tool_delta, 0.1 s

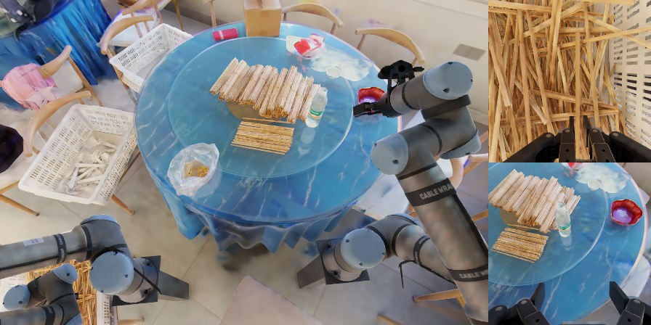R 386 646 545, -6 88 47, 100 3 7, 88. L -752 1245 38, 0 100 0, 97 0 23, 16. Camera 1063, -1 87 50, 100 2 0

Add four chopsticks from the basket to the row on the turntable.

L500500516500500500501
